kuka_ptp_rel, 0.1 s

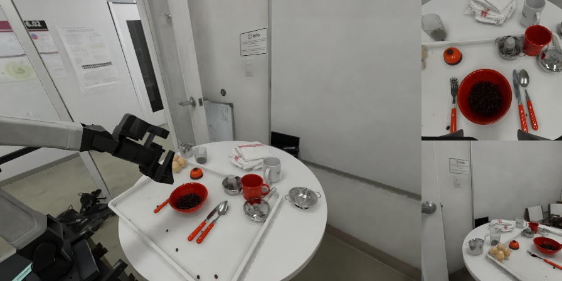R joints -5 78 49 -19 -4 -4, 336 -19 218, 67 2 -74, 1 -100 -1, 74. Camera 135 -518 575, 59 68 -44, 69 -70 -15

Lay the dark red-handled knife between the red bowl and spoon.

PTP_REL {A1 0.06, A2 0.04, A3 0.05, A4 -0.01, A5 0.06, A6 0.07}
GRIP(73.7)
